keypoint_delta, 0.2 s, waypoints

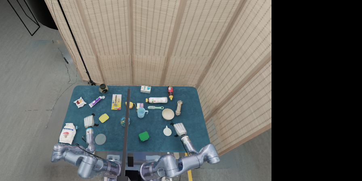R 327 1251 420, -51 86 7, -31 -26 91, 89, tips -33 77 126, -43 153 129, -41 81 83, -52 85 62, -65 76 51. L -358 1237 505, 31 86 41, -45 -24 86, 81, tips -17 77 134, -9 147 145, 11 77 95, 23 85 78, 40 86 69. Camera 1365, 0 83 56, 100 0 0

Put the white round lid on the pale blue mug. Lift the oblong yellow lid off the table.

R487521518517496480500514468 L509522524491513484501497496
